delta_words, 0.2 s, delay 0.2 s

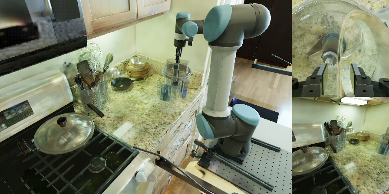R 214 536 1153, 0 100 0, -27 0 -96, 29. Camera 755, 0 59 81, 100 0 0

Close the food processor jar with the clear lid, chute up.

R up 17 near 1 tipaway 0 open 7
